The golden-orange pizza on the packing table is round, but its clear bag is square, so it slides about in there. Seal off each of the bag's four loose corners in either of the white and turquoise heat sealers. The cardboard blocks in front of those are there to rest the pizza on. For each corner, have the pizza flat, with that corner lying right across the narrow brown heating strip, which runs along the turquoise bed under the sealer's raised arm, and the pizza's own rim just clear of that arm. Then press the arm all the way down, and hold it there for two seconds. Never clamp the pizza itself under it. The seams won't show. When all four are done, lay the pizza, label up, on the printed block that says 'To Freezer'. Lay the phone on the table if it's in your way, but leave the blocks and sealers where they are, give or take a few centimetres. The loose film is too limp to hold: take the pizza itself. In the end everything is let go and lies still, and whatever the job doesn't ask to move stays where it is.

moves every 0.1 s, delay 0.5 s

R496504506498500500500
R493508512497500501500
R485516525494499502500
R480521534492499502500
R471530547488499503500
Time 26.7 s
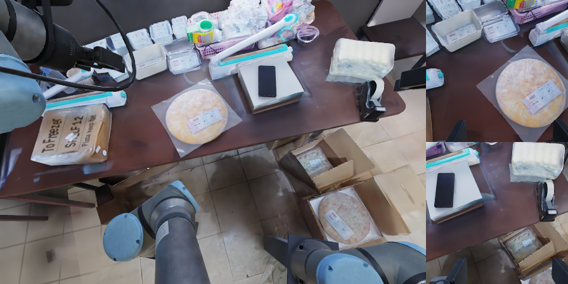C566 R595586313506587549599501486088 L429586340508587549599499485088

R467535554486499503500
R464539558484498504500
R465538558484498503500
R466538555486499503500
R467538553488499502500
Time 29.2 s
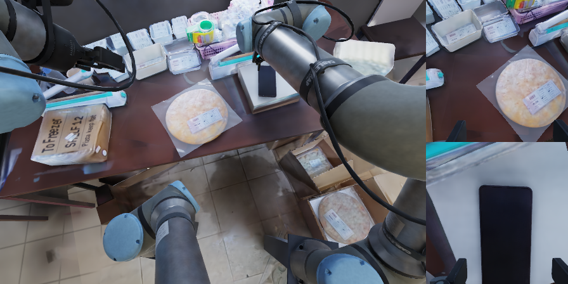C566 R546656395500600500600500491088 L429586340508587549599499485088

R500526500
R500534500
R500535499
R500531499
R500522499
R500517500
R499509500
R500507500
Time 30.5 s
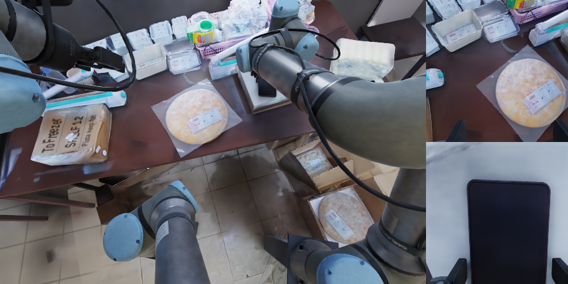C566 R546674395500600500600500491088 L429586340508587549599499485088

R500498499500500500460
R499498500500500500460
R500498499500500500460
hold
hold
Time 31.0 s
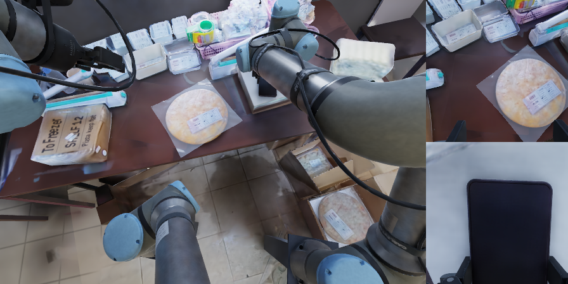C566 R546674394500600500600500491076 L429586340508587549599499485088

hold
R500494500
R500490500
R509480499
R517473497
R537473494
R549479491
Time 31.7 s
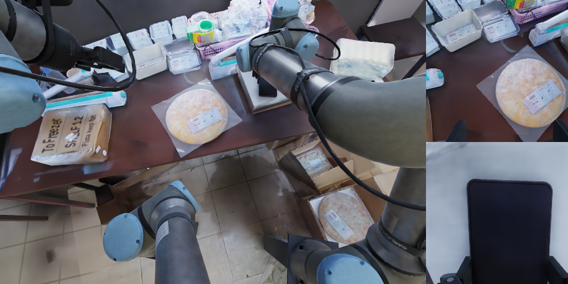C566 R546674394500600499600500491076 L429586340508587549599499485088

R564489488
R568496486
R573501486
R572501487
R570503487
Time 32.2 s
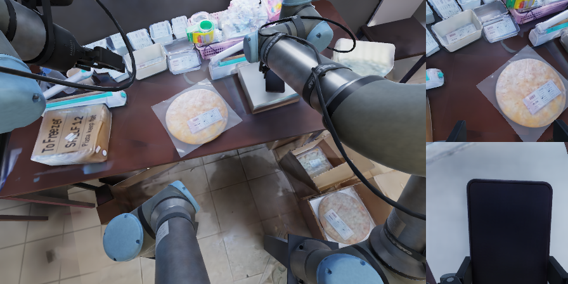C566 R555665393500600499600500491076 L429586340508587549599499485088

R568506487
R557520489
R546533491
R526547494
R516550497
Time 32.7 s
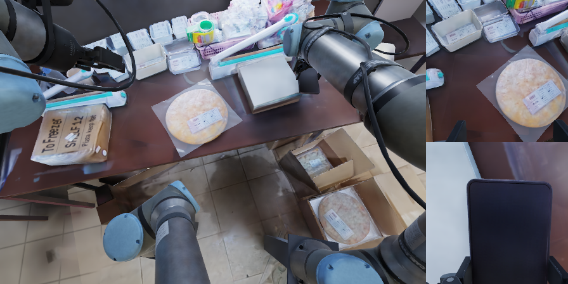C566 R590663386500600499600500491076 L429586340508587549599499485088

R505548499
R503544499
R500531499
R500522500
R500512500
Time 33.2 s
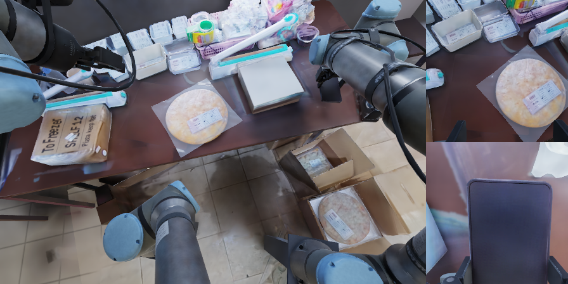C566 R608676383500600500600500491076 L429586340508587549599499485088

R500509499
R500504499
R500502500
R500502500500500500514
R500502500500500500512
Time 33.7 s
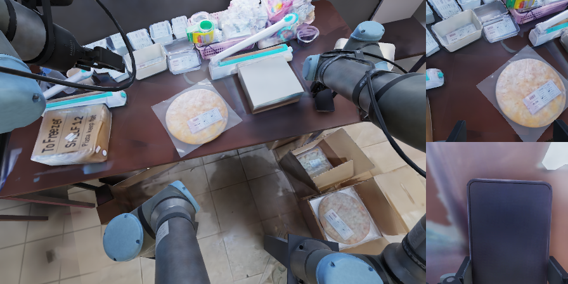C566 R609691383500600500600500491076 L429586340508587549599499485088

R500501500500500500512
R500501500500500500507
hold
hold
hold
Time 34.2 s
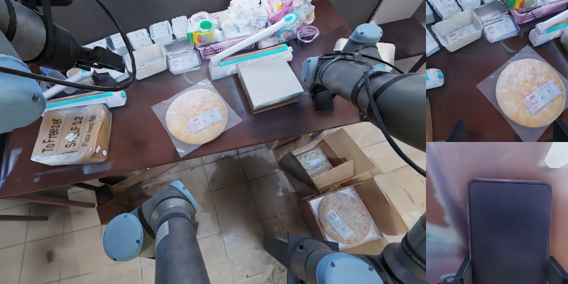C566 R609692383500600500600500491078 L429586340508587549599499485088

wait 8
R500495500 L501507504499498500500
R500489500 L502513509498497500500
R500474500 L504528518495494499500
R500462501 L504538524494491498500
R500448501500501500500 L506554533492487498500
R499442502500502500500 L507561538491486498500
R497439505500510500500 L509564540490486498500
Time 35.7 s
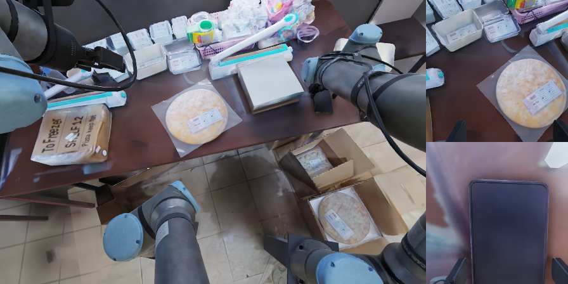C566 R609692382500600500600500491087 L429587340507587548599499487088

R494442508501517500500 L508561538490486497500
R491444513501527500500 L508562539490485497500
R489443516501533500500 L508565540489485497500
R487441519500540500500 L509566542489484498500
R485439520500542500500 L509565542490484498500
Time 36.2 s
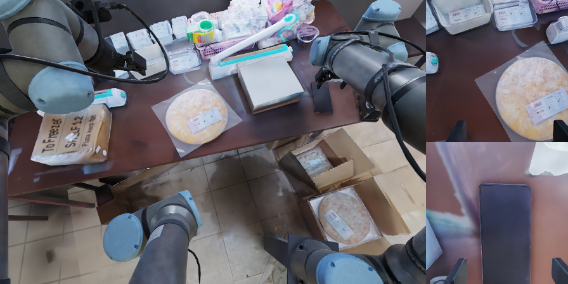C566 R609672383500600499599500488087 L431608354502592539600496504088

R486444518500539500500 L508563541490485498500
R488453515500534500500 L507561539491486498500
R492468510500524500500 L508561539490486498500
R494478508500516500500 L509564540490485498500
R497490503500507500500 L508558537491486498500
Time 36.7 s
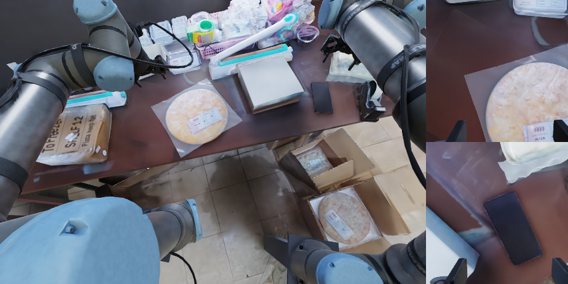C566 R604646389500600500582500443087 L435638372499597523596495529088

R499495502 L507551531492488498500
L505534521494492499500
L504525515496494499500
L502511507498497499500
L501506503
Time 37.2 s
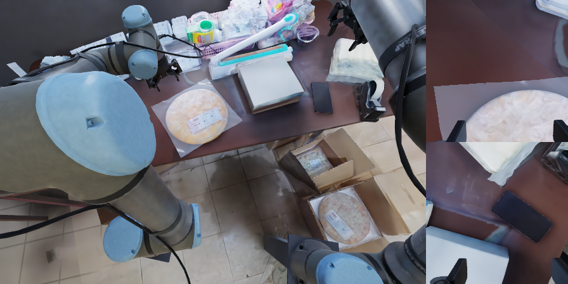C566 R600630394500600500551500414087 L438666391498600507586498551088

hold
hold
hold
L500505500
L500510500
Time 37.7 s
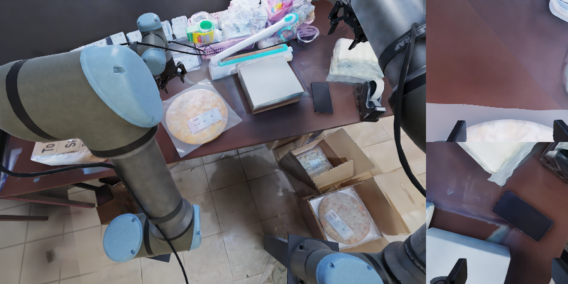C566 R600629395500600500550500413087 L440679399500600500580500560088

L500520500
L500528499
L501530498
L502527497
L506518493
L510511488
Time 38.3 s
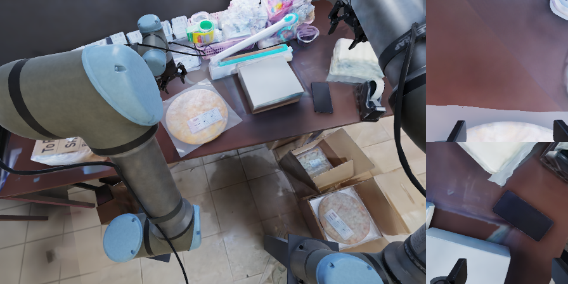C566 R600629395500600500550500413087 L440682399500600500580500560088

L515504481
L518499477
L524498470
L526498467
L528498464
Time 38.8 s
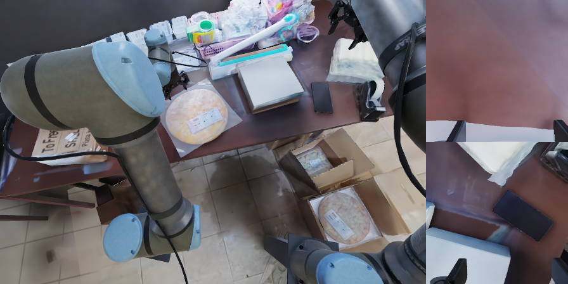C566 R600629395500600500550500413087 L441693397500600499580500560088

L528498464
L528499465
L527499467
L521498473
L517497478
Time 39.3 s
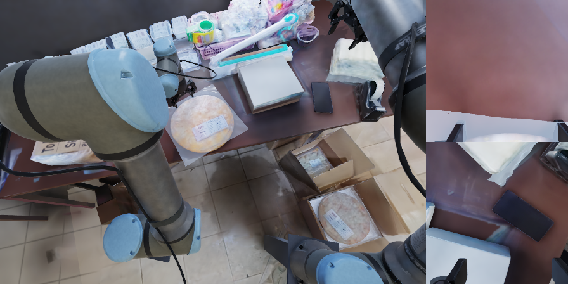C566 R600629395500600500550500413087 L451694384500600499580500560088

L509494488
L506490494
L501478500
L499468503
L500456503499499499500
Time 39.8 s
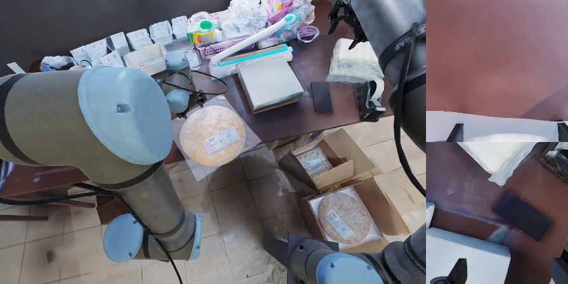C566 R600629395500600500550500413087 L462694370500600499580500560088

L502452501497497497500
L511457493489489490500
L518466488482482484500
L525476482475473478500
L528481481472469476500
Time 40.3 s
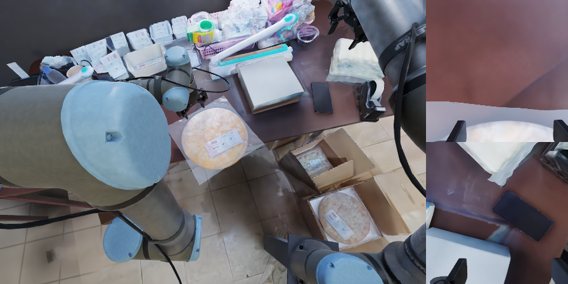C566 R600629395500600500550500413087 L463685368500600499580501560088

L531484480468465475500
L532483481467463475500
L532484482466463477500
L530485483468464478500
L530487485468466479464
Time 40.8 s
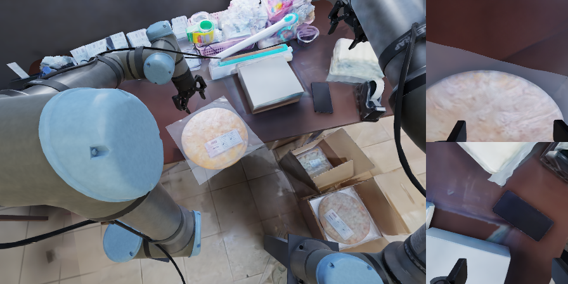C566 R600629395500600500550500413087 L471669363525594478562502578088

L529487486468465480464
L530488487467465480465
L530489486468465480481
L531490487468466479500
L532491487468466479500
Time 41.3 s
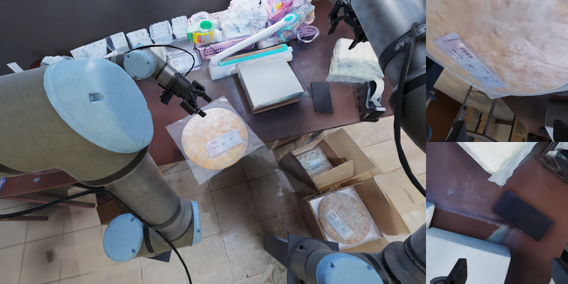C566 R600629395500600500550500413087 L485662354574558466516534593088

L535493486467467480500
L537495485466467480500
L542502481467468482500
L544507479469468484500
L543517471477471489500
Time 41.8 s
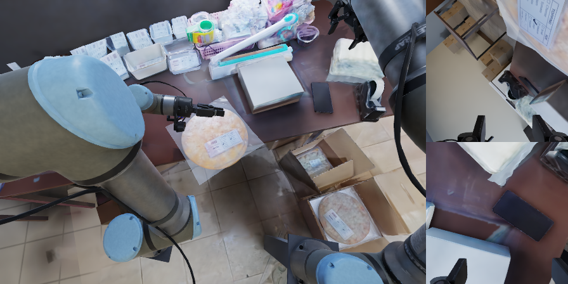C566 R600629395500600500550500413087 L500657348598517496489576564052

L541522466483473492500
L533530459492477497500
L528533456496479499500
L511536452499479500500
L500537452499478500500
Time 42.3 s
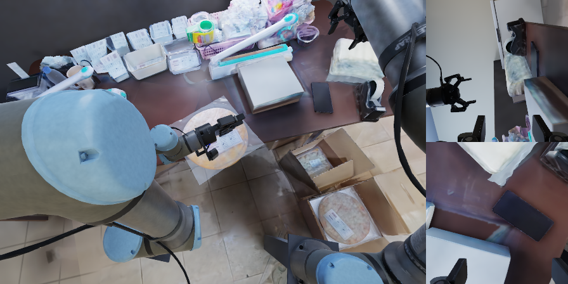C566 R600629395500600500550500413087 L518658340589499545495599512052

L476536455499475500500
L462533459500473500500
L443527466500471499500
L436524471500471500500
L432519477500472500500
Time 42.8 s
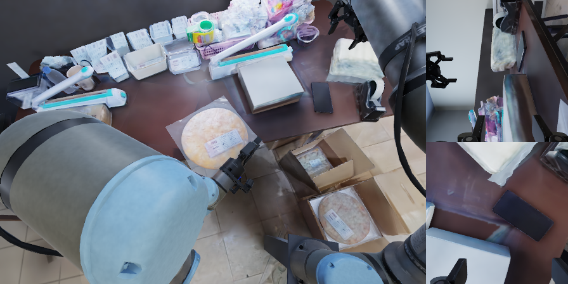C566 R600629395500600500550500413087 L530672321566501575499600500052

L434516480500473500500
L450511485500480500500
L466508490500486500500
L486503495500494500500
L495501498
